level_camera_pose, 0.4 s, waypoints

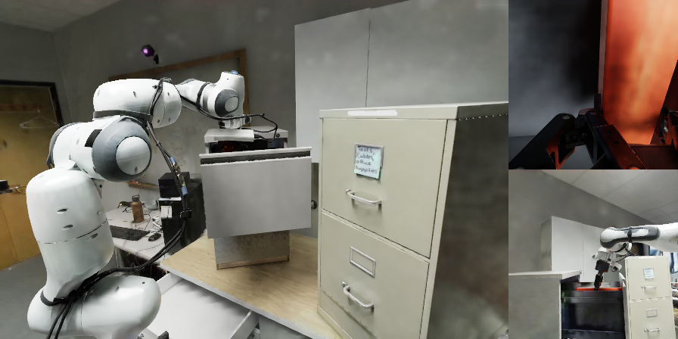R -115 210 965, -15 95 26, -98 -11 -14, 48. Camera 781, -1 23 97, 100 5 0
R471552491485595526402489486048

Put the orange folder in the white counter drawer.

R470551488488596527401491486007
